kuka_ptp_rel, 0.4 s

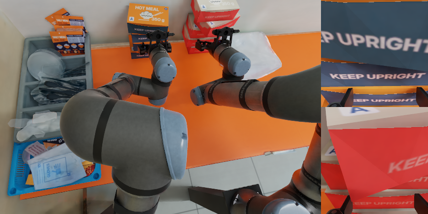R joints -76 -129 -111 29 78 7, 766 -312 120, 86 0 -50, 0 -100 0, 87. L joints -110 -139 -90 17 107 -11, 777 -41 116, 86 -1 -51, -1 -100 0, 87. Camera 187 83 770, 36 -15 -92, -17 -98 9

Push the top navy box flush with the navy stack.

R: PTP_REL {A1 1.27, A2 6.51, A3 -6.74, A4 0.08, A5 -1.09, A6 0.67}
R: GRIP(87.6)
L: PTP_REL {A1 -0.42, A2 5.46, A3 -5.40, A4 -0.10, A5 0.35, A6 -0.24}
L: GRIP(87.6)
